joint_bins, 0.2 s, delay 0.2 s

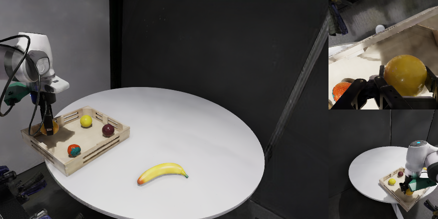R joints 6 16 20 -146 -17 158 65, 390 205 66, -2 -3 -100, 41 91 -3, 54. Camera 107 -479 532, 75 48 -46, 58 -80 12

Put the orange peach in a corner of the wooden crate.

131 132 124 129 124 131 131 45
